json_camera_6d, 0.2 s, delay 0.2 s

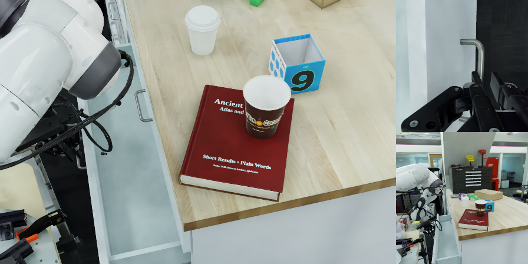R -331 60 1403, 43 66 62, -89 42 17, 19. Camera 871, 0 -63 -78
{"arm": {"position": [-0.331, 0.060, 1.403], "rotation": [0.149, 0.629, -0.763, -0.892, 0.418, 0.170], "gripper": 0.019}}

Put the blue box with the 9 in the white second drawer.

{"arm": {"position": [-0.349, 0.014, 1.336], "rotation": [0.006, 0.702, -0.712, -0.911, 0.298, 0.286], "gripper": 0.019}}
